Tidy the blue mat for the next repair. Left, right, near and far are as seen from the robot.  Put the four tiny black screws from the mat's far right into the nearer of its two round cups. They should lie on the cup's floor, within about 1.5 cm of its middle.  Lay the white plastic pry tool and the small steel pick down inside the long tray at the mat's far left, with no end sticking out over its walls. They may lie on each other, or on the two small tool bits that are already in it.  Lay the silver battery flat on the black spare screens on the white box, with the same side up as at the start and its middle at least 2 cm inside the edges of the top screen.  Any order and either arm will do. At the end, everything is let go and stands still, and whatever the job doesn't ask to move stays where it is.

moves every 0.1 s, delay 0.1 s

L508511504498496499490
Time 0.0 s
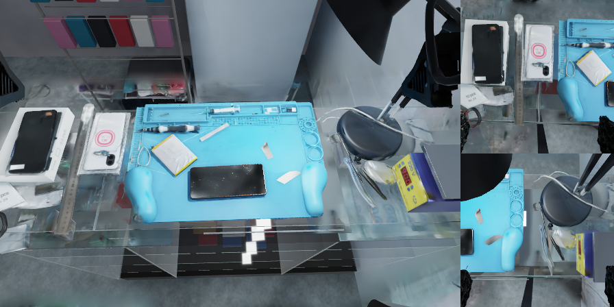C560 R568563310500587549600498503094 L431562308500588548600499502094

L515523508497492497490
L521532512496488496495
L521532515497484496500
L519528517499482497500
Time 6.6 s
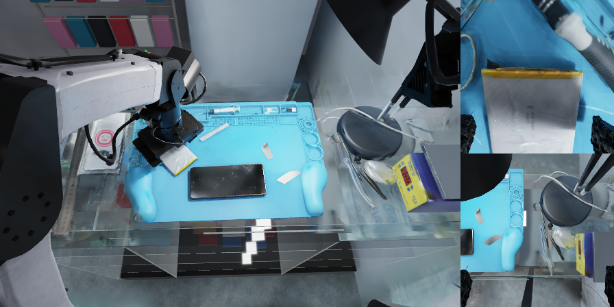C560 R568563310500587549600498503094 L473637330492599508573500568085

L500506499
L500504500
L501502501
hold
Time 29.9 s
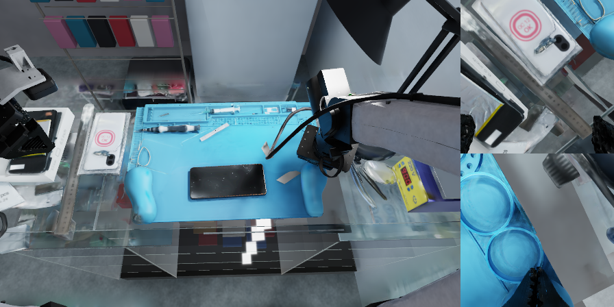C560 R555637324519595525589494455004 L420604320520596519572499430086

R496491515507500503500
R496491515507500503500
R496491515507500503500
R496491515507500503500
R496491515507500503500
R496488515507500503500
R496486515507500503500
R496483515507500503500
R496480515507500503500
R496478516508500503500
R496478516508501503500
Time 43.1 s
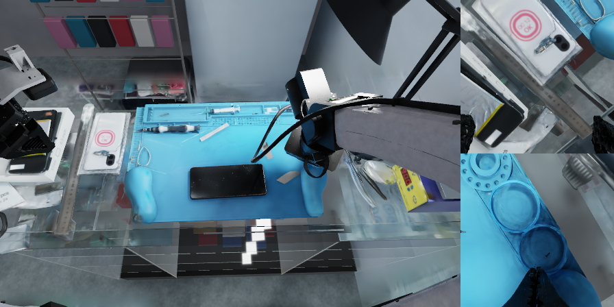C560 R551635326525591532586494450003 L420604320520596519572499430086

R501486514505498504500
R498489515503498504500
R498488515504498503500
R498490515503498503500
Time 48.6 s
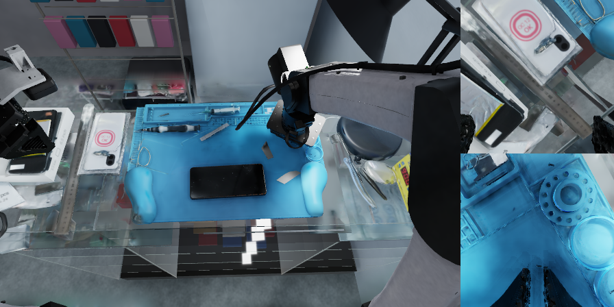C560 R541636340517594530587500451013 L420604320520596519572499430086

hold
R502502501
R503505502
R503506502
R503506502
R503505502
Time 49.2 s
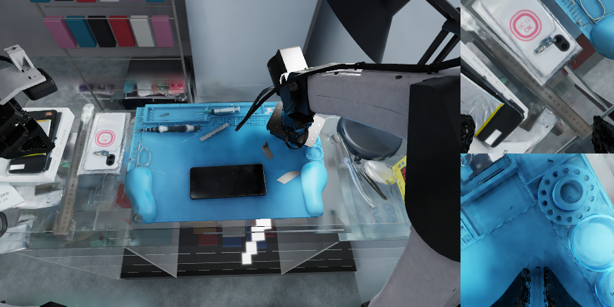C560 R541637339517594528587499451013 L420604320520596519572499430086

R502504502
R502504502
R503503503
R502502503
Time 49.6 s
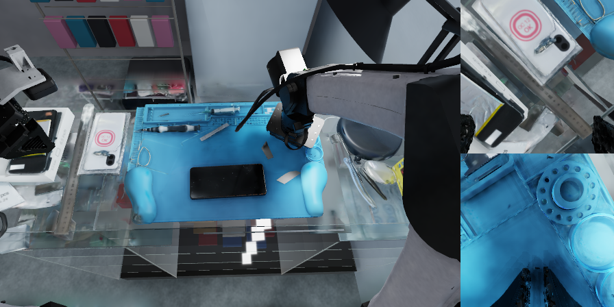C560 R541638339517595528587499451013 L420604320520596519572499430086

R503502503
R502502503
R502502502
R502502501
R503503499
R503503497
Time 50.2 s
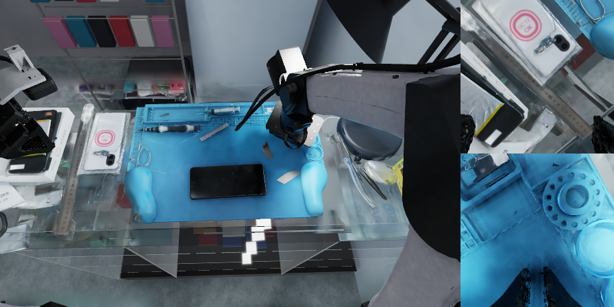C560 R541638341517594530587500451013 L420604320520596519572499430086

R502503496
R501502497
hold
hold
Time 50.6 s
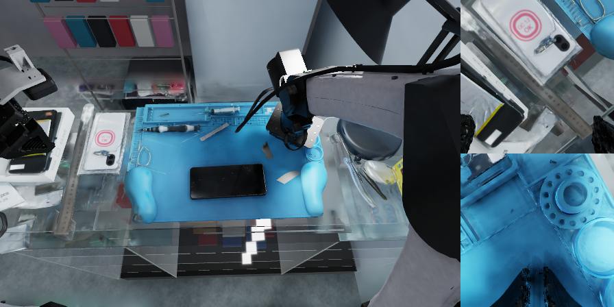C560 R541639340517594530587500451013 L420604320520596519572499430086

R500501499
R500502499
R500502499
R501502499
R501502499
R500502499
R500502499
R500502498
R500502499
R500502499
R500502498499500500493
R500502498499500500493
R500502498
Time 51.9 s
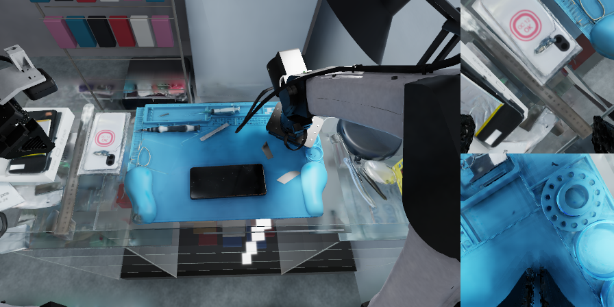C560 R541638341517594530587500451005 L420604320520596519572499430086

R501502497
R500502497
R500502497
R500502497499500500505
R500501497499500500505
R500502498
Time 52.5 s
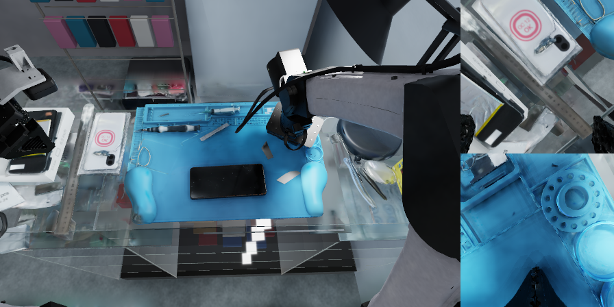C560 R541638341517594530587500451002 L420604320520596519572499430086

R500501498
R500501498
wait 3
R500501499499500500496
hold
R500501498
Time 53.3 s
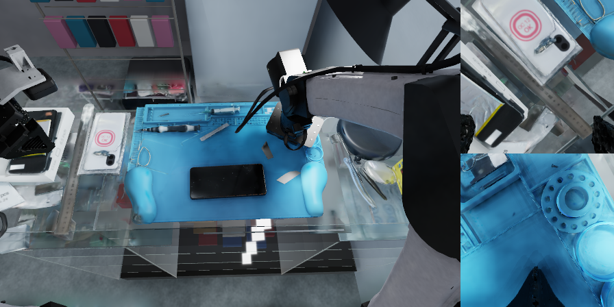C560 R541638341517594531587500451000 L420604320520596519572499430086

hold
hold
R500501498499500500508
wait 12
R500494499499500500514
R500487499499500500513
R499485497500500500508
R495485497
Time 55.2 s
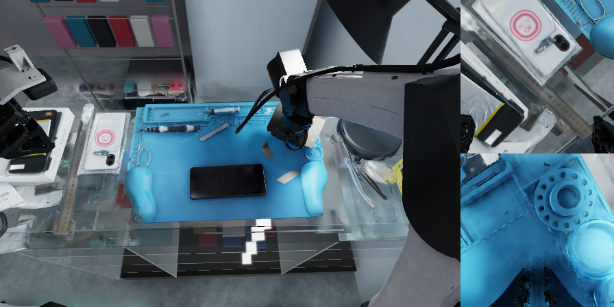C560 R542638340519594529587497451013 L420604320520596519572499430086

R493484496
R493483494
R493482493
R493482496503500502500
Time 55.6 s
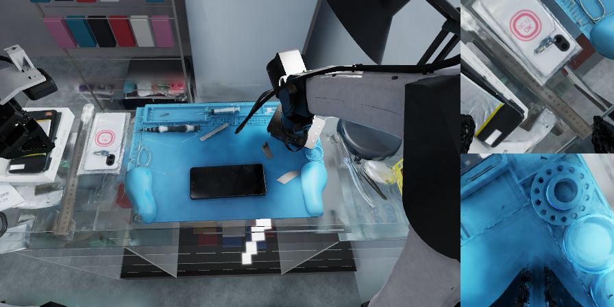C560 R542638338519594527587496451013 L420604320520596519572499430086

R494483499503500503500
R494482502504500503500
R494482502504500503500
R494482502504500503500
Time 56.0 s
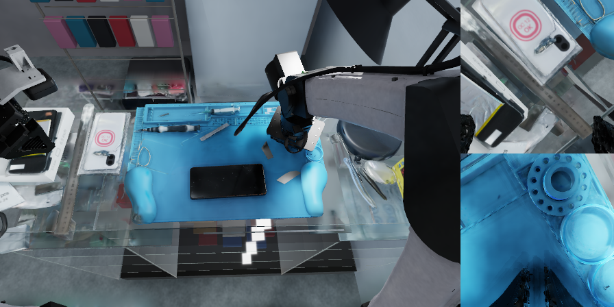C560 R542638337520595526587495451013 L420604320520596519572499430086

R494483505506500503500
R494484510507501503500
R495486512507501503500
R497491511506501502500
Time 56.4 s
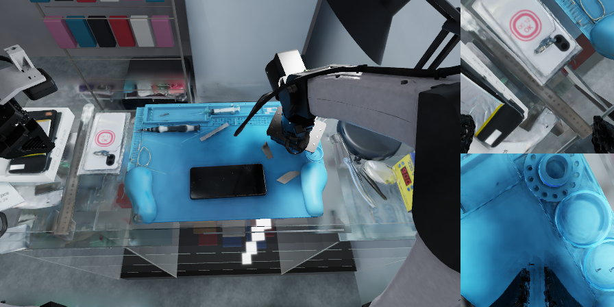C560 R541636335518595526587496451013 L420604320520596519572499430086

R497495510504500501500
R498496509504500501500
R498496509503500501500
R498496508503500501500
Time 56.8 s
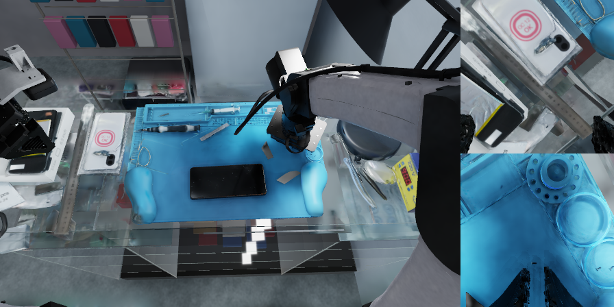C560 R541635335518595527587497451013 L420604320520596519572499430086

R499497507
R499497506
R499497505
R499498503
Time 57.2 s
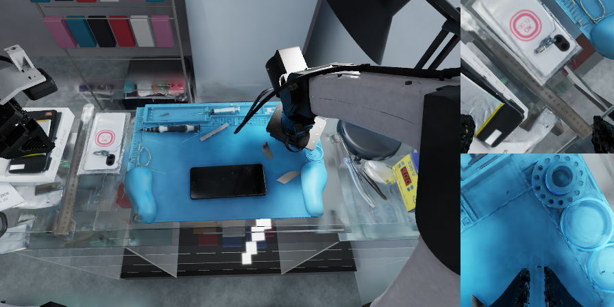C560 R541635337517594528587499451013 L420604320520596519572499430086

hold
hold
hold
R501504499496500501500
R501507498493500503500
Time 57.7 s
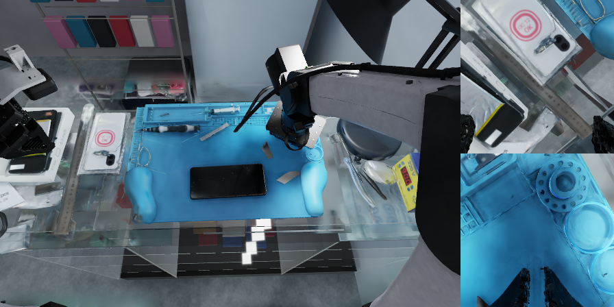C560 R540634337517594529587500451013 L420604320520596519572499430086

R501508497492500503500
R503515491491500501500
R506523486490500499500
R506526485490500498500
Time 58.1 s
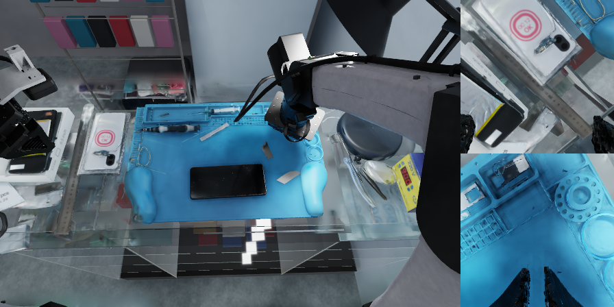C560 R538631341512594532587505451013 L420604320520596519572499430086

R507526485491500497500
R507526485491500497500
R507527485491500497500
R508527485491500497500
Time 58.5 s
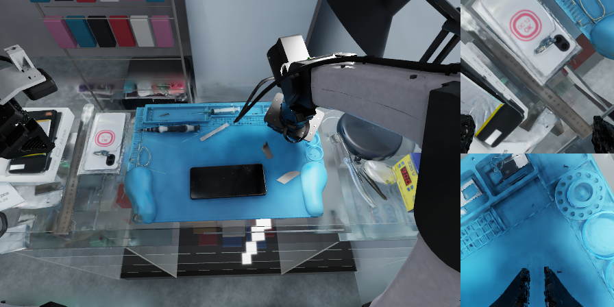C560 R538632340512594531587505451013 L420604320520596519572499430086

R507526485491500497500
R507525485492500497500
R507524485492500497500
R507524485492500497500
R507524485492500497500
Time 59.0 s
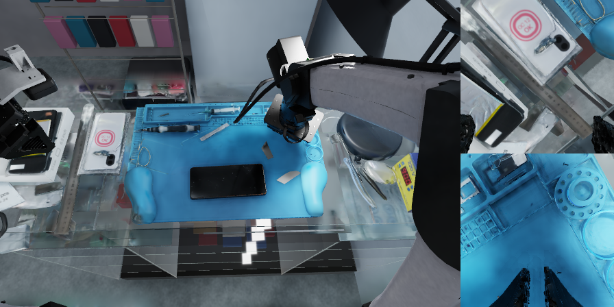C560 R538633340512595530587504451013 L420604320520596519572499430086

R507521487493500498500
R505513491495500499500
R503504497
hold
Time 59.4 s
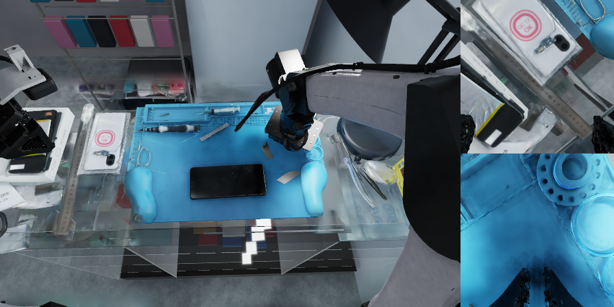C560 R540638337514596524587499451013 L420604320520596519572499430086

hold
hold
R500501500
R500502499
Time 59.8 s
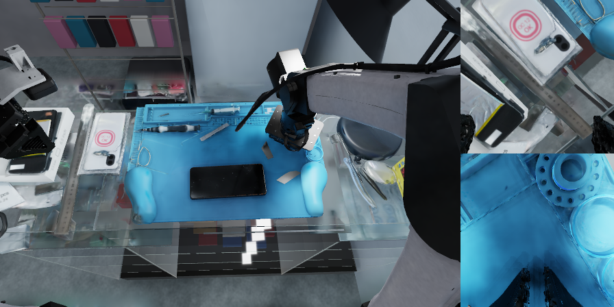C560 R540638337514596524587499451013 L420604320520596519572499430086

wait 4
R500502500
R500503500
R500503499
R500502500
R500502500
R500502499
R500502499
R500502499
R500502499
R500502499
R500502499
R500502499500500499492
R500502499500500499492
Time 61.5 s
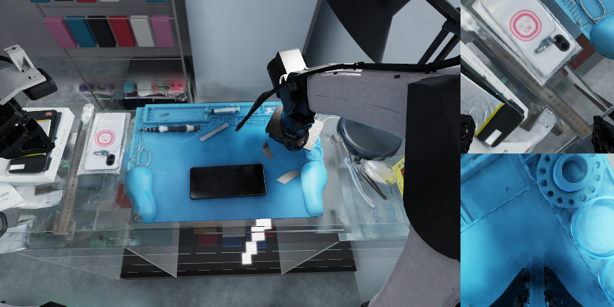C560 R540639337514596524587500451011 L420604320520596519572499430086

R500502498
R500502497
R500502497499500500505
R500502497499500500505
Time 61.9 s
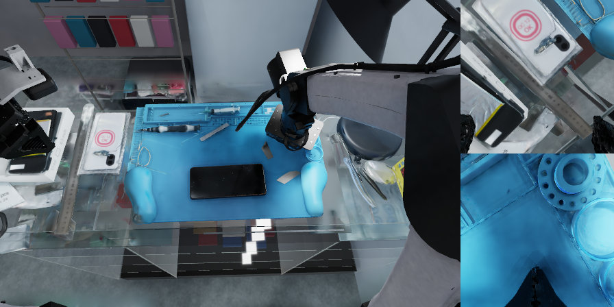C560 R540639337514596524587500451001 L420604320520596519572499430086

R500502497499500499505
R500502497
R500502497
R500502497
R500502497
R500502497
R500502497
R500502497
R500502497
R500502497
R500502497
R500502497
R500502497
R500502497
R500502497499500500496
R500502497
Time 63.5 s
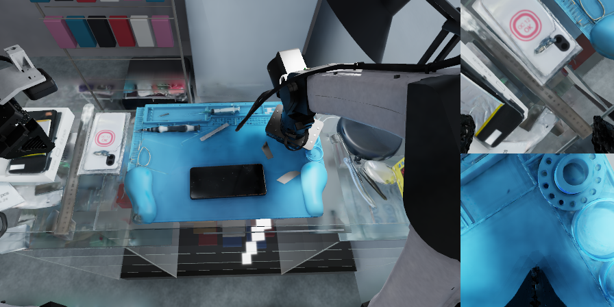C560 R540639337514596524587500451001 L420604320520596519572499430086

R500502497
R500502497499500499508
R500502497
R500502497
R500502497
R500494497499500499514
R500486497499500500513
R499485495499500500507
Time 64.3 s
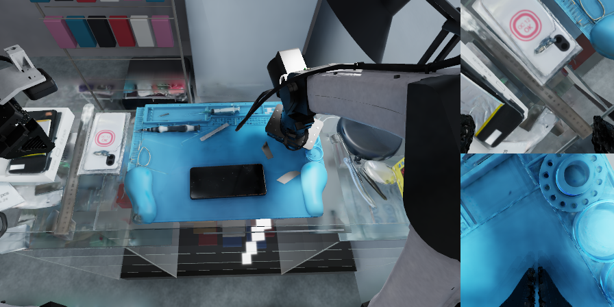C560 R540639338514596525587500451010 L420604320520596519572499430086

R497484493
R496483491
R495482489
R496481489
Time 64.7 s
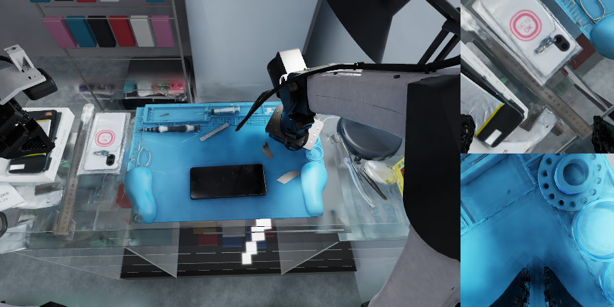C560 R540639337514596524587500451013 L420604320520596519572499430086

R496481489
R497481490
R497481492
R497481492
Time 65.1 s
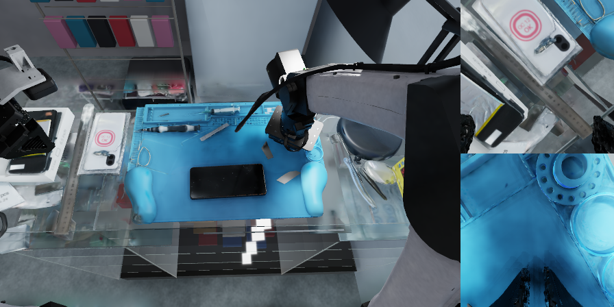C560 R540639336514596523587499451013 L420604320520596519572499430086

R497481493
R497481493
R497482496
R498484502503500500500
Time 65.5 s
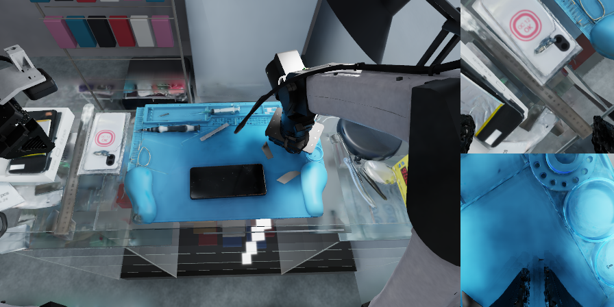C560 R540637334514597521587498451013 L420604320520596519572499430086

R499490504
R500496504
R499498505
R499498505
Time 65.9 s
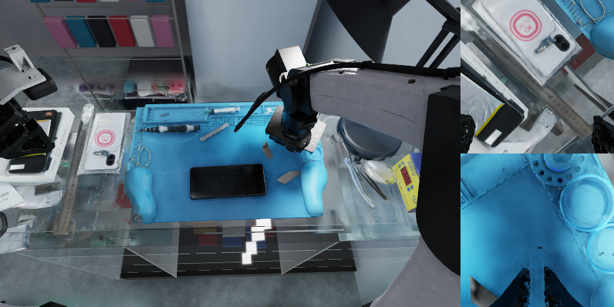C560 R539635333514597522587498451013 L420604320520596519572499430086

R499498505
R500498506
R500498506
R500498506
R501498505
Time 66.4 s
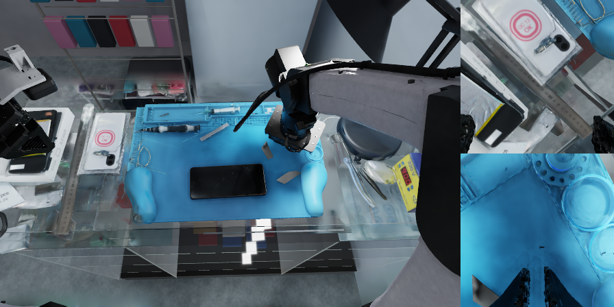C560 R539634333514596522587499451013 L420604320520596519572499430086

R501500503
R501501502
R502501501
hold
hold
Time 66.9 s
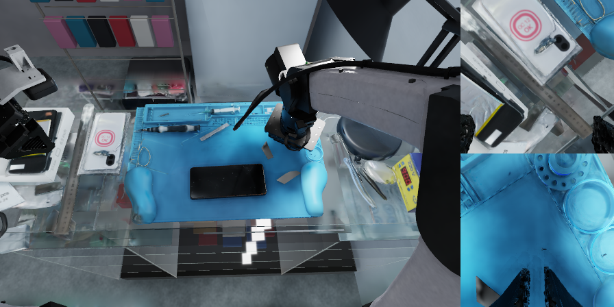C560 R539634334514596523587499451013 L420604320520596519572499430086

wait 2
R504502503
R507504507
R507504506
R507506507
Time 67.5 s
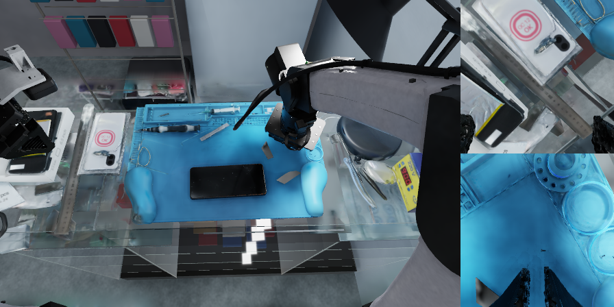C560 R539633335514596524587499451013 L420604320520596519572499430086

R507509506
R505512505
R503515504
R502514503
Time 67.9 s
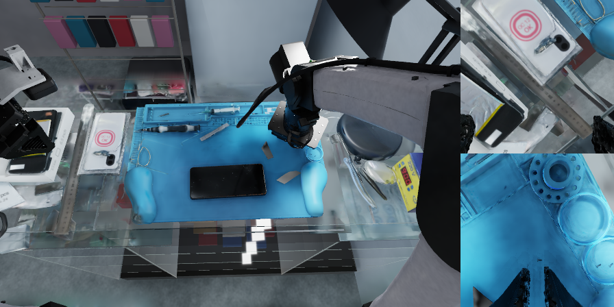C560 R541634336515596524587499451013 L420604320520596519572499430086

R502513502
R502514500
R503515499
R503517498
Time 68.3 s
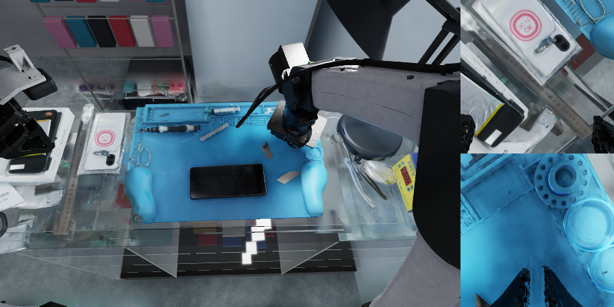C560 R540635337514596525587500451013 L420604320520596519572499430086

R503516497
R503515496
R504515495497500500500
R504514494497500500500
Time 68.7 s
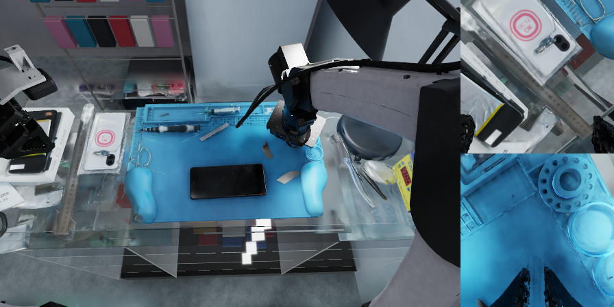C560 R540635338514595526587500451013 L420604320520596519572499430086

R504514494497499500500
R504515493496500500500
R504513493496499500500
R502510495497499500500
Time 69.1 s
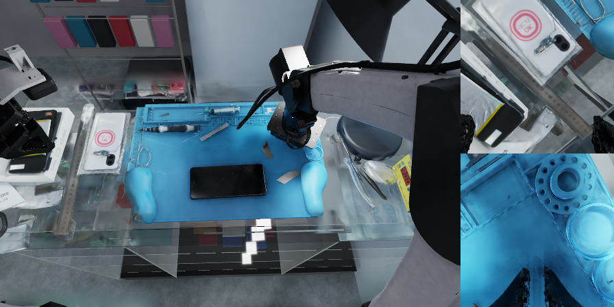C560 R541637337515596525587500451013 L420604320520596519572499430086

R500504497
R498501499
R498501499
R498501499499500501493
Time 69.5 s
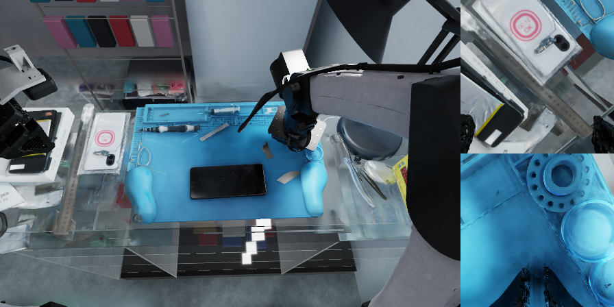C560 R542639337515596524587498451013 L420604320520596519572499430086

R498501499500500501493
R498501498
R498501498
R499501498
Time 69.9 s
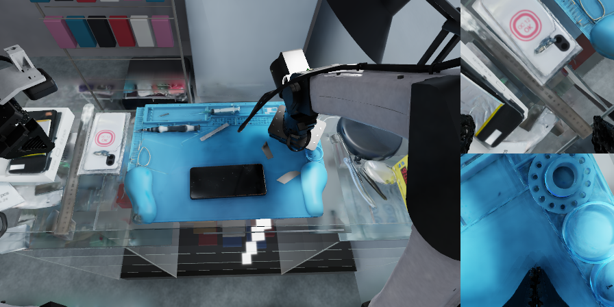C560 R542639337515596524587499451003 L420604320520596519572499430086

R499501497
R499501497
R499501497
R499501497
R499501497
R499501497
R499501497
R499501497
R499501497
R499489498503500498500
R499476498508500496500
R501467498511500494500
R502458501514501493500
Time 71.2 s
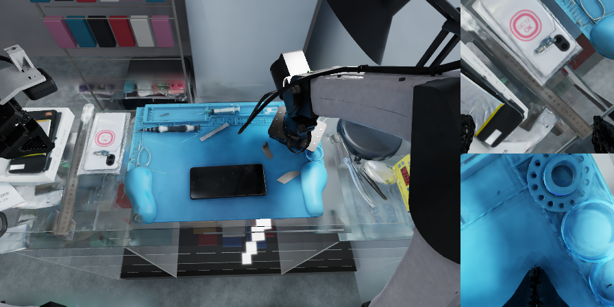C560 R542638336515595525588499452003 L420604320520596519572499430086

R508457505516502492500
R514461505516503492500
R522470501513504494500
R525476501510504496500
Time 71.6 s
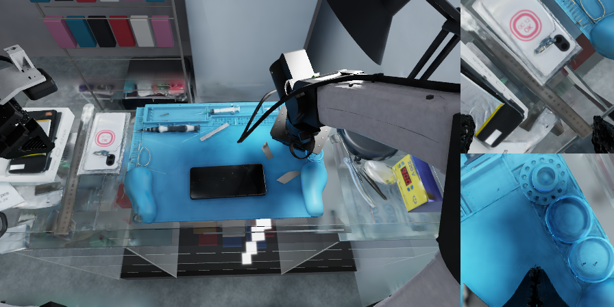C560 R543632333520592533588498452003 L420604320520596519572499430086

R528479501507504498500
R531481502505503499500
R526486502503502501500
R520489501501500502500
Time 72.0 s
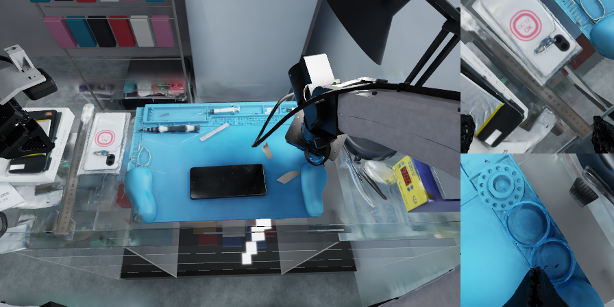C560 R552631330523592532585497448003 L420604320520596519572499430086

R509489503501498503500
R502492504501498503500
R498496504500498504500
R498496504500498503500
